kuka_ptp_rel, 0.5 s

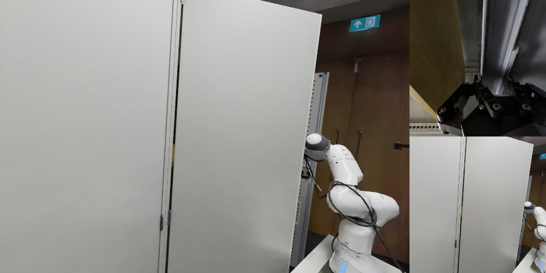R joints -41 42 56 -113 127 141 96, 716 245 302, 71 70 0, 0 0 -100, 47. Camera -131 963 686, 81 -58 -8, -58 -81 7

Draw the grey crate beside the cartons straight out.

PTP_REL {A1 -6.69, A2 -5.07, A3 3.81, A4 -7.94, A5 1.23, A6 -2.76, A7 -0.02}
GRIP(6.3)
